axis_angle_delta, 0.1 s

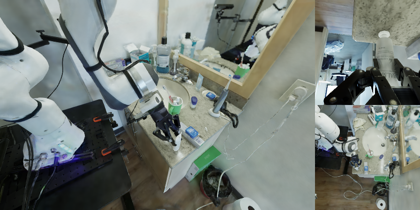R 409 -266 70, 19 -74 -65, 97 26 -1, 32. Camera 209 -441 518, 37 61 -70, 86 -50 1

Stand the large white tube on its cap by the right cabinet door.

position: -0.4 0.6 -0.4; rotation: 0.82 0.37 0.43 1.1; gripper: 0.0
